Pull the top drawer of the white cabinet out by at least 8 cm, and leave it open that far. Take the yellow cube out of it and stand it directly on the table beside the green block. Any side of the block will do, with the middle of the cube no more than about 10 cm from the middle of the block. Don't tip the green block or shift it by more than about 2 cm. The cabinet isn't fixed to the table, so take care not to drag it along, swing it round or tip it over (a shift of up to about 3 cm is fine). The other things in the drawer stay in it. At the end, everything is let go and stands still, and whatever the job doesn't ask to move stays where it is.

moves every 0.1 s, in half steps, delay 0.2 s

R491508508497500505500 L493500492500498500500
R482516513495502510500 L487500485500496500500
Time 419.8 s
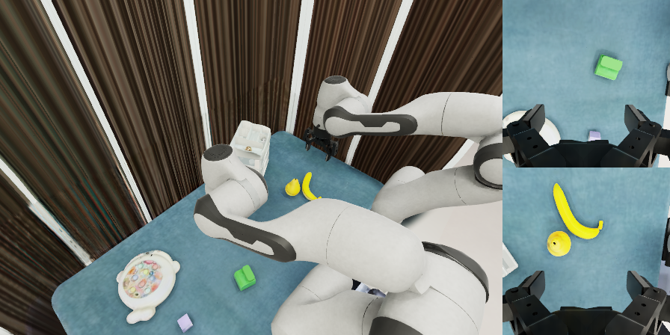C546 R568689451501600501573500432085e653605369 L480689363500600499572500430085e565605280

R464534531489504518500 L466500464500488500500
R450552543481506524500 L447500442500482500500
R432578565475508532500 L433500426500478500500
R418598582472512538500 L426500418498476501500
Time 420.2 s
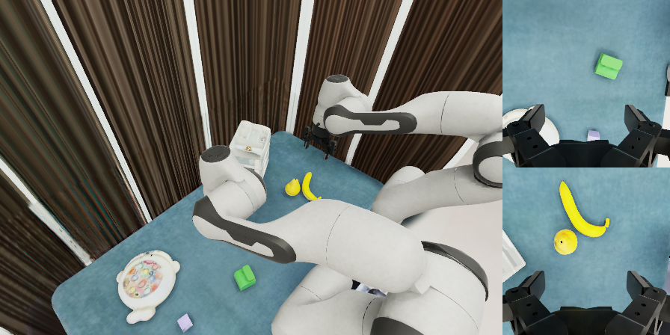C546 R564690455493600500572505430085e651604373 L477689360501600500575500434085e565605281

R408610593469514540500 L439500433498482501500
R405614601470514539500 L452502451497488503500
R414602596475524535500 L471502472496496501500
R421590589481534530500 L480504486
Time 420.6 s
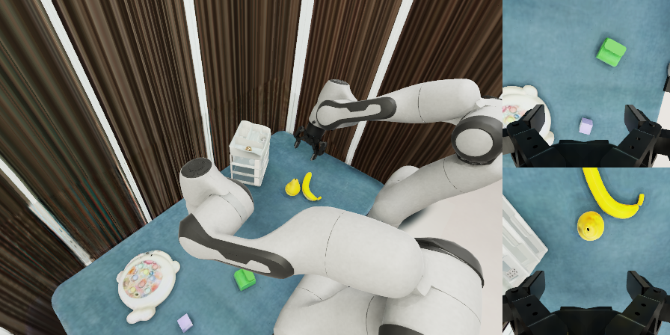C546 R553703466469594487565512425085e641599387 L469689350501600501582500443085e566605282

R434574573484546524500 L485504492
R442562558487552522500 L486506493
R448552553487556519500 L486506493
R451548550489556520500 L486506493
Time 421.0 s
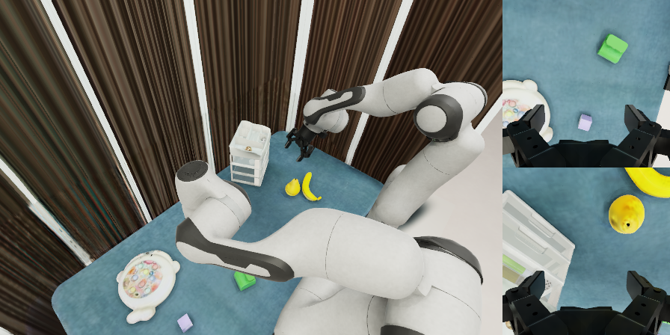C546 R544714478451586488544513411085e628598401 L468688349500600501583500444085e566605282

R454550553489558520500 L488506495
R455554558487558519500 L489504496
R458558558488558516500 L493504498
R456560559488556516500 L497502500
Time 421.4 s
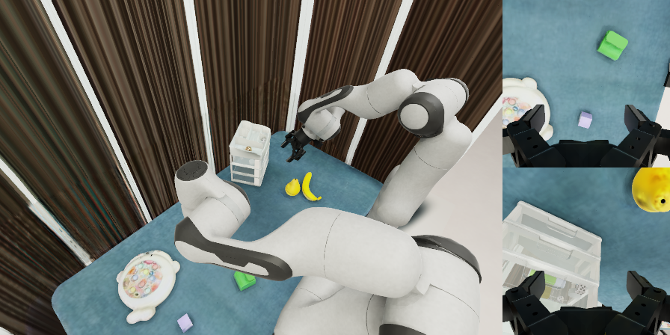C546 R537719485438578500512510401085e619599407 L467689348500600499582499443085e565605283

R459556554489550515500
R461552547491544514500
R469542538494534508500
R474534528495524504500
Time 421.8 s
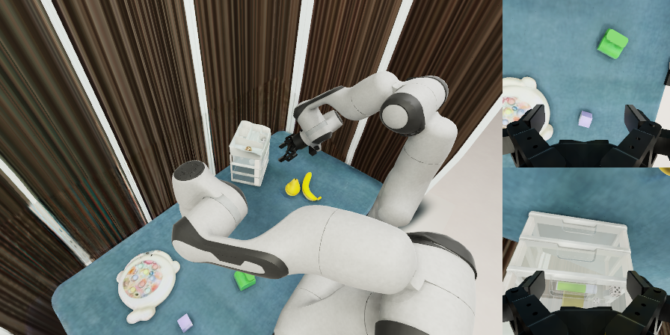C546 R532725492432572513484503401085e610601412 L466689348501600499582499443085e564604283

R483522514498514501500
R490512504498506501500
R494508500
R496508498
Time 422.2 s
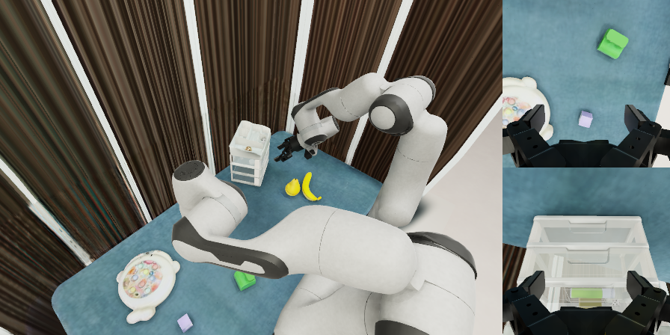C546 R530728495431570518474500403085e606603414 L466689349501600499582499443085e564604283

R496508498
R496508498
R496508498
R496508498
R496508498
R496508498
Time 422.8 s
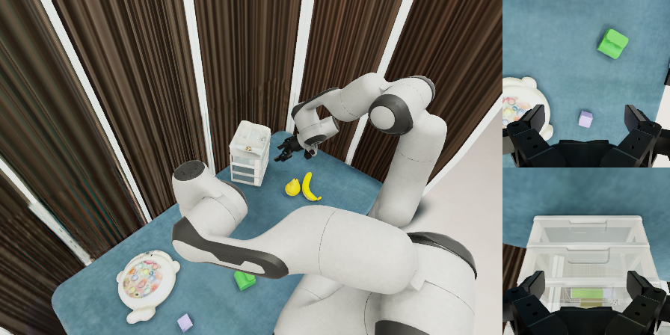C546 R530728495431570518474500403085e606603414 L466689349501600499582499443085e564604283

R496508498
R497506500
R498504501
R498502504
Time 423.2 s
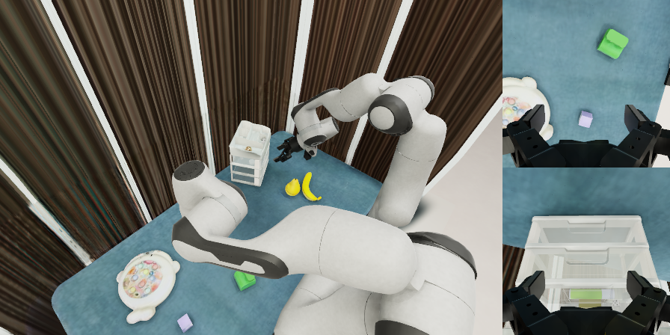C546 R530729494431570518474500403085e605603414 L466689349501600499582499443085e564604283

R498500504
R498498504
hold
hold
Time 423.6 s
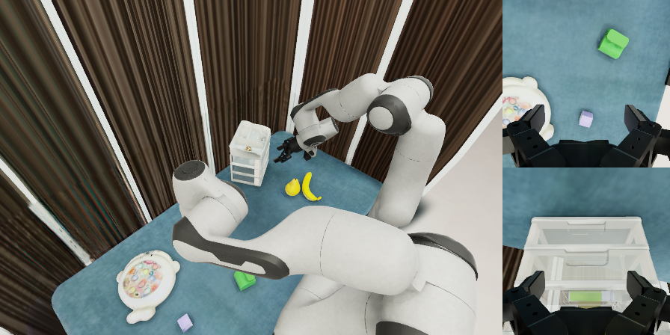C546 R529729494431570518474500403085e605603415 L466689349500600499582499443085e565604283

hold
hold
hold
hold
